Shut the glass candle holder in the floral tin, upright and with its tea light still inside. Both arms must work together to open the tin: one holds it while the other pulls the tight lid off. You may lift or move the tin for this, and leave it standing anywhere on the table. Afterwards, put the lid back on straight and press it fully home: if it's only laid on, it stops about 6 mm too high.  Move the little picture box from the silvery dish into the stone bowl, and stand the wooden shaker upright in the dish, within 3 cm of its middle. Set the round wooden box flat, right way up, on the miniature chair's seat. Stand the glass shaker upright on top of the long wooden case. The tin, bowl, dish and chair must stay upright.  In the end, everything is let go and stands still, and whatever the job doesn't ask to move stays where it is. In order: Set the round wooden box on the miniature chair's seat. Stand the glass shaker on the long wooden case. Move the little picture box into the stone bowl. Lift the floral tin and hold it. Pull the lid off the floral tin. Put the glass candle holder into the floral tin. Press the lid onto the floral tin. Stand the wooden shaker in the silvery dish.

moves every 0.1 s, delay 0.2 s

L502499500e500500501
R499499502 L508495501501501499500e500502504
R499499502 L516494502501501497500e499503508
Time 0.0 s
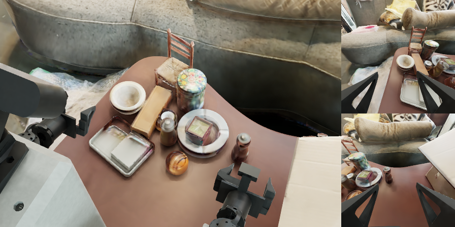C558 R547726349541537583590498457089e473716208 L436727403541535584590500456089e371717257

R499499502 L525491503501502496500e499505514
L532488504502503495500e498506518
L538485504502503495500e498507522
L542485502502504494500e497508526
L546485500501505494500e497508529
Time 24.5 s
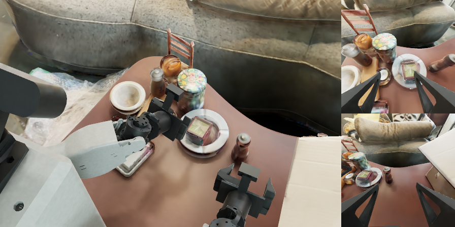C558 R547726349541537583590498457089e473716208 L504739401548559565580500441077e380721322

L520503482498497499500
L513506491499495501500e525505475
L511507494499495501500e527504472
L513505489498497499500
L511507492
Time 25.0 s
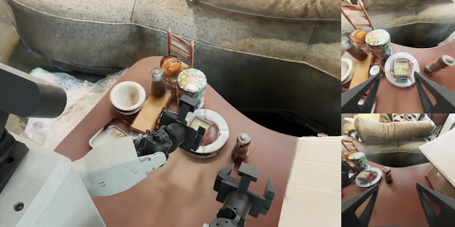C558 R547726349541537583590498457089e473716208 L512740394540560569586502449077e392724313

L505507500e511501488
L501509505e510501487
L500507505
L505507499
L505507501
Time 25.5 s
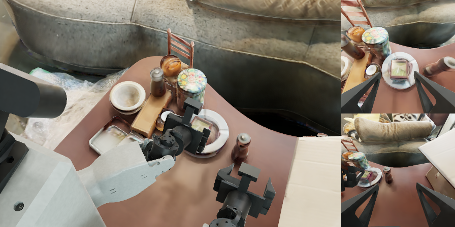C558 R547726349541537583590498457089e473716208 L515743393538561570587501451077e398725305

L502504502e507500493
L502501501e507500492
hold
hold
hold
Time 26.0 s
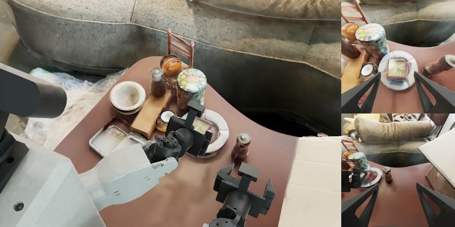C558 R547726349541537583590498457089e473716208 L516746393539561569587501450077e401725303

hold
L503508505
L506516510
L508522514
L509522516500500501500
L509519515
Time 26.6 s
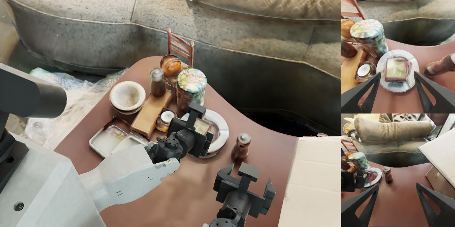C558 R547726349541537583590498457089e473716208 L517751394539562568587500450077e402725304

L508516513
L506512509
L505509507
L504504504500500499460
L503499502500500499460
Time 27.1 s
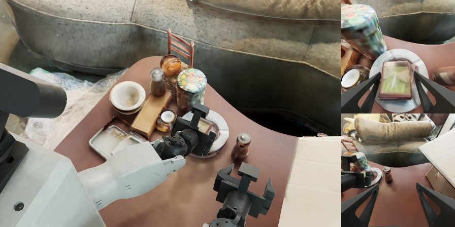C558 R547726349541537583590498457089e473716208 L520760400538563568587501450077e405724309

L502498501501500500460
L502498501501500500460
L502498500500500500460
L502497501500500499460
L501488501
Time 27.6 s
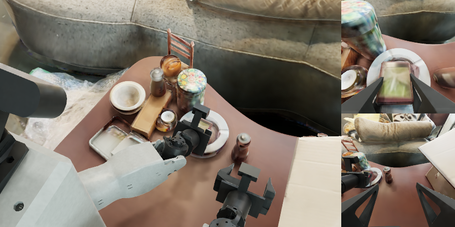C558 R547726349541537583590498457089e473716208 L520761400538563568587501450046e405724309

L498480502
L498467502
L497462503
L498468502
L500475500
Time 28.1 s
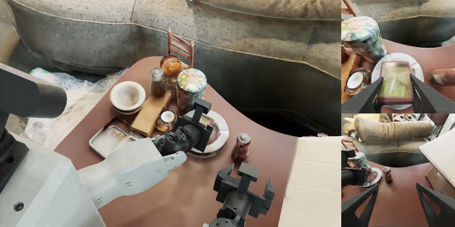C558 R547726349541537583590498457089e473716208 L521753400539562568586501450046e406724309

L501487499
L500495501
L498500502
L498500502
L498500502
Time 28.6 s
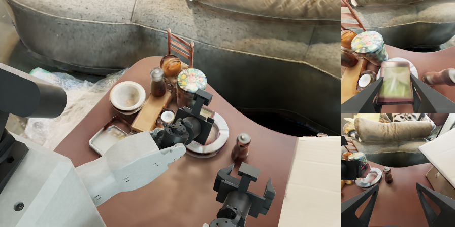C558 R547726349541537583590498457089e473716208 L521744400539562568586501450046e406724309

L498500501
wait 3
R490503503501498500500 L488496500500502500490
R479505506502496500500 L477491500500503500490
R470508510502493500500 L465490504501504501490
R469512511501492500500 L459496507501503502490
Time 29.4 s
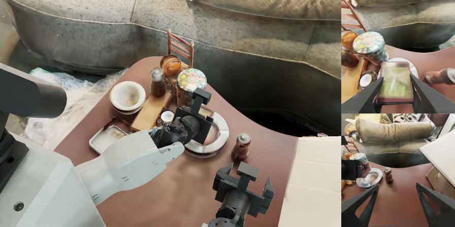C558 R545725350540535585591499458089e473716208 L519742400541562567586499448046e404724309

R470513512501492500500 L460496506500504501490
R473512516503491500500 L462498508500505500490
R474512521503490500500 L463499510500505500490e451494522
R476514522502491499500 L461502513501505501490e449490526
R487505516502494499500 L472500512502503501490
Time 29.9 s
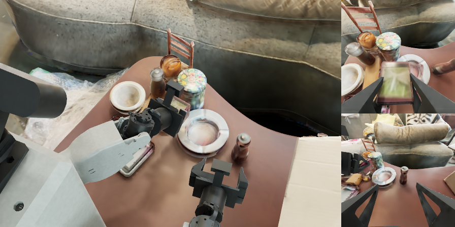C558 R529731357527532591596501471089e474716207 L502739404545562564582499442046e387724312

R489505518503494500500 L474500514502503501490
R487509523503492500500 L475502513500505500490e463487522
R483511530504489499500 L469503515500506500490e455482526
R490506521503493499500 L471503516502503502490e464484522
R495506521502494499500 L470501520502502502490
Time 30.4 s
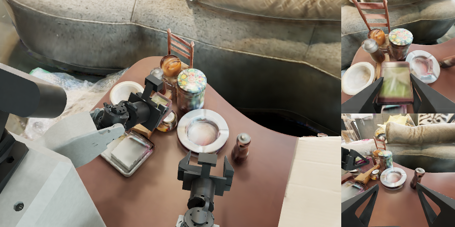C558 R520736367514528595599501485089e478718212 L489741408550563560577498437046e369720321

R491509526503492500500 L474500518501504500490
R488512532504489500500 L471502519500505499490
R495506523502494500500 L475503516e472482517
R499504523502494499500 L476501521501502501490e475481521
R496506529504491500500 L478501523501505501490
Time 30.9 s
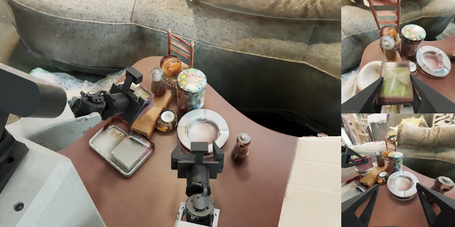C558 R515741380500523597600502500089e486722222 L475742417554562557573500432046e354712330

R494514534503489500500 L474500529501505501490
R506509538503491499500 L477505527501503501490
R512505538504492499500 L482509523
R514504536504493499500 L490511516501501500490
R512504533503494500500 L497513507
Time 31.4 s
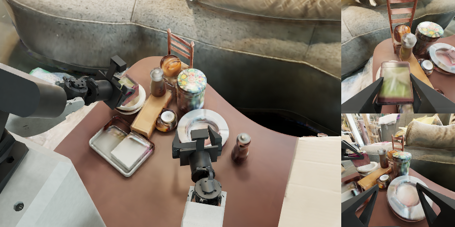C558 R513747394485519597599502515089e494725236 L464744428556563554569501428046e344704338

R508505528501496500500 L499512502
R506503523501497500500 L501510499
R504501519501497500500 L501508499
R503501516 L502507499
R502500510 L502505498
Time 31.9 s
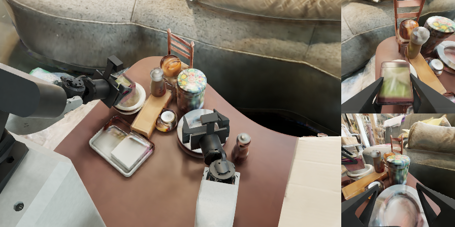C558 R518749407477515596597501524089e502725250 L462749432556562554569501428046e344704339

R499500508 L502504498
R497501508 L502504499
R496502509501499500500 L502505499e499498503
R496499509 L502506498e499498503
R497499509 L501504499
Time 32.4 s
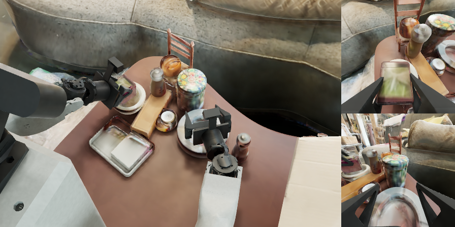C558 R519750411476515596597500524089e504725255 L463751431557562554569501427046e344704339

R497499509 L499503501
R497500506 L499502501500500500539
R498499503 L499501501500500500539
L500500500500501500535
L500500500500501500514
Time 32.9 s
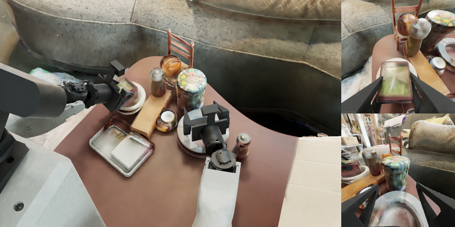C558 R518750414475515596597500525089e503724258 L463753431557562554568501427060e344704339

hold
hold
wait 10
R497503510 L494491497
R493505519 L487482494
R490504526 L482475489
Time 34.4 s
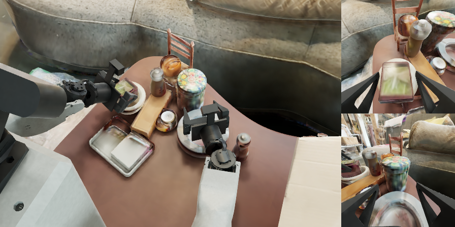C558 R518751415475515596597500525089e503724260 L463752431557562554568501427084e343703340

R490501528 L479473487
R495500521 L485482488
R496502519 L488485487
R496504519 L488483488
R496505517 L493489490
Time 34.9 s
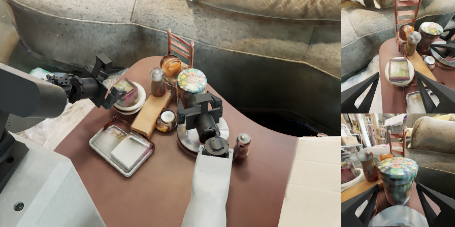C558 R514753426474514596597500526089e502723270 L456741427558561554568501426084e334698338

R495500515 L496497497
R498499508 L498502500
R500499503
R500501500500500500460
R500502499500500500460
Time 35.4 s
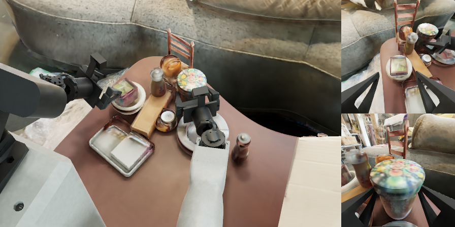C558 R512754432474514596597500526089e501721277 L454737424558562554567501426084e330696337

R500502499499500500460
R500502499499500500460
R500501499500500500460
hold
hold
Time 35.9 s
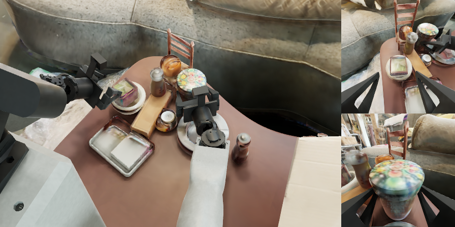C558 R513754432475514596597500526086e501721277 L454737424558562554568501426084e331696337

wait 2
R501491500
R501481501
R502475501
R503472502
R503477501
R504481501
R504484501
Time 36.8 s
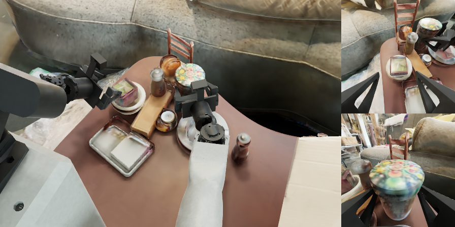C558 R511747432474516595597501526086e501722276 L454737424558562554568501426084e331696337

R504486501
R504488501
R504487501
R504487501
R504487501
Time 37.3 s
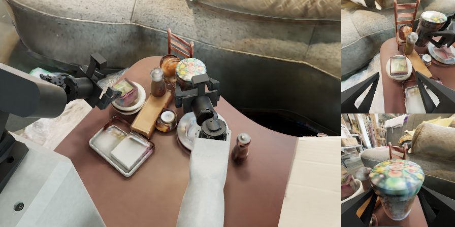C558 R512742433474516595597500526086e502722275 L454737424558562554568501426084e331696337

R504490500
R503493500
R503495500
R503496500
R503496500
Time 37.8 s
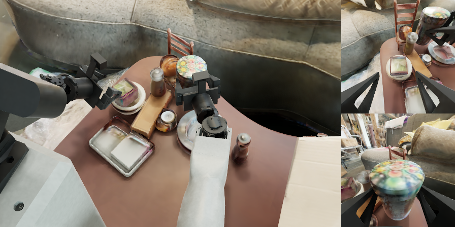C558 R512739433474515595597500526086e502722275 L454737424558562554568501426084e331696337

R503496500
R501497500
hold
hold
hold
hold
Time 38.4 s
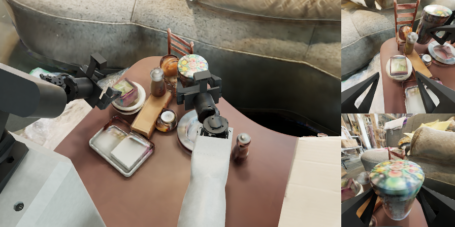C558 R513738433475515596597500526086e502722274 L454737424558562554568501426084e330696337

R499497488 L506497489500504500506
R497494476 L511495478500508500506
R497495465 L516492469500512500500
R496502461 L515493467500513501500
R496501460 L515493468500513500500
R497500475 L509493483501507500500
R497500475 L509493482501507500500
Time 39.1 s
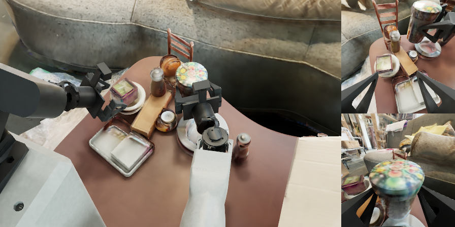C558 R512734421475514596597500526086e501724263 L460735411565563543555499417089e328694337

R497498470 L513492474501510500500
R496495462 L516492467500514500500
R497504472 L511493479500509500500e497491510
R496508472 L510492483501508500500
R495504468 L512490478502510500500
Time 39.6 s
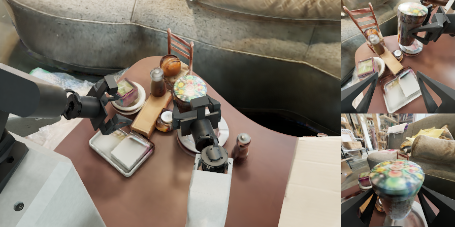C558 R510732406475513596597500526086e499725248 L466733398572562531540499408089e327691339

R496497463 L516490469501513500500
R498501474 L511494478500508500500
R497507472 L510493480500508500500
R495507468 L513492475501510500500
R495503462 L516491469501513500500
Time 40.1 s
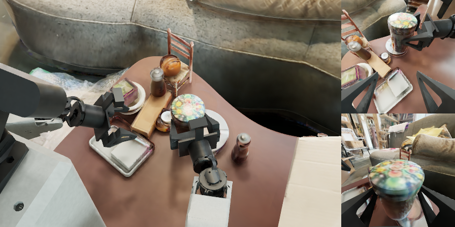C558 R508733392475514596597500526086e498724234 L472729386576562519525499403089e327689343

R497505473 L512493478500509500500
R497512473 L511493481500508500500
R496512470 L514492475501510499500e507496513
R496510464 L517491468500513499500e509496516
R497511474 L512491479500509499500
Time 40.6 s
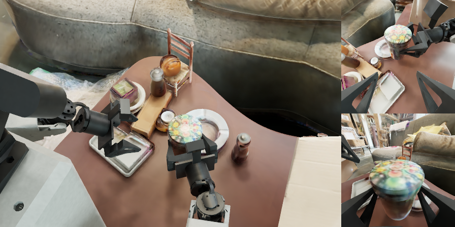C558 R506735378474514596597500526086e496721220 L477727375578563507509500400089e329689346

R496518476 L512493489501506499500
R496516479 L513497488502506500500
R498513480 L514499483500507500500
R499514482 L513500484500505500500
R498513485 L510500490500504500500
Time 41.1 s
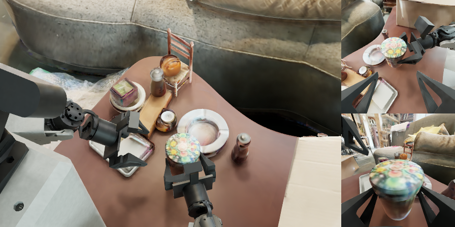C558 R505740367475514596597500526086e494718209 L484724363578562495494500400089e333689350

R499508491 L505499495e504497508
R499507493 L505502498e504497508
R500507494 L505503501
R500508494 L506504502
R500508493 L507505499
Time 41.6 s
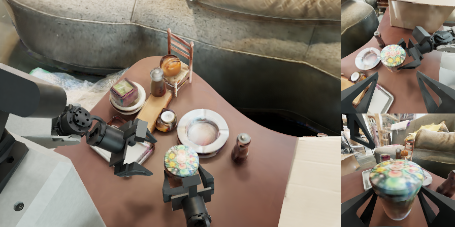C558 R504744361474514596597501526086e493716204 L487725359578562491489499401089e337690352

R500508493 L507505497
R499509493 L507504498
R499507495 L505503500
R500504497 L503502500
R500503498 Le500496505
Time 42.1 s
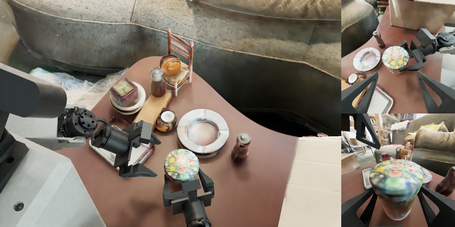C558 R504746359475514596597500526086e493715203 L490727359578562491489499401089e339692353

R500502499 Le499496505
R500502499
R500503499 L499499503
R500502499 L499499502
R500502499
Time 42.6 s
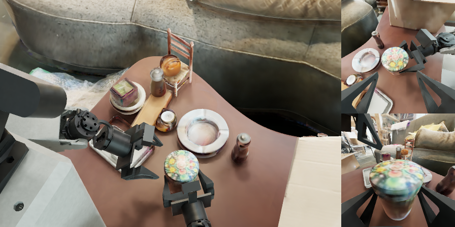C558 R504747358475514596597500526086e492715203 L491728358578562491489499401089e340692353

hold
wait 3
L507507501500501500500
L513515502
L518520501500501500500
L520520496
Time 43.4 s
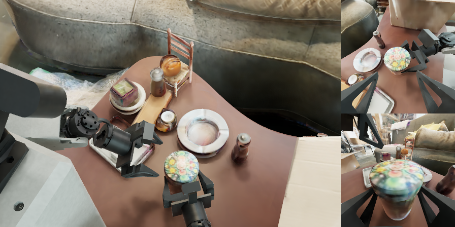C558 R504747358475514596597500526086e492715203 L491729360578562491489500401089e341692354

L518516495
L517511497
L515505498
L513503497
L508501498
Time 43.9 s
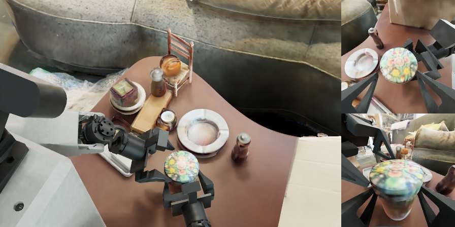C558 R504747358475514596597500526086e492715203 L499737359578562490488499401089e348697354

L504501499
L501501500501500500460
L500501500501500500460
L500501501501500500460
L500501501500500500460
